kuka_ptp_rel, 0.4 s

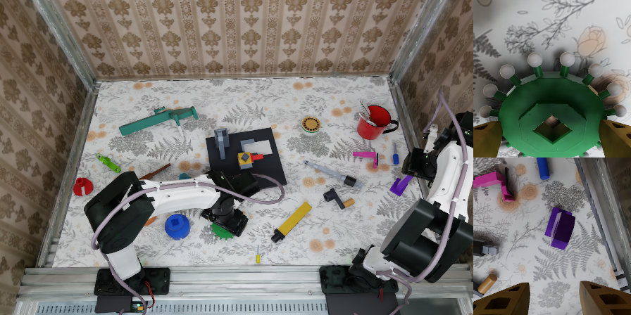R joints -38 80 70 -64 -5 -14, 245 -463 164, 25 -9 -96, -36 -93 0, 34. L joints -61 101 60 -48 -1 -27, 161 55 24, 2 0 -100, -50 -86 -1, 68. Camera -161 0 965, 50 2 -87, 0 -100 -2

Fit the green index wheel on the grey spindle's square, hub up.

R: GRIP(34.6)
L: PTP_REL {A1 -0.26, A2 0.36, A3 0.11, A4 0.10, A5 -0.27, A6 0.40}
L: GRIP(6.0)
